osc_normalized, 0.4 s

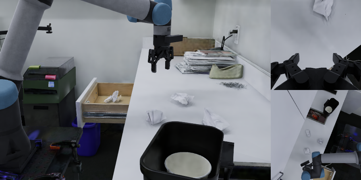R 535 403 117, -1 -1 -100, -71 -71 1, 85. Camera 437 -780 409, -1 95 -31, 100 1 0

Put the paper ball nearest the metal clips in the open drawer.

[0.385, -0.519, -0.049, 0.008, 0.006, -0.194, -1.00]
